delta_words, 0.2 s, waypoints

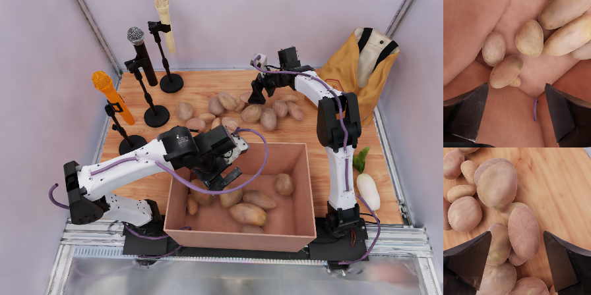R 84 844 705, -80 53 27, 38 10 92, 80. L -67 752 309, 29 94 20, 57 1 -82, 85. Camera 947, -5 88 48, 100 5 0

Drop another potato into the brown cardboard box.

R left 8 down 31 away 13 tipaway 1 cw 2 tipright 1 close 1 L right 0 close 1
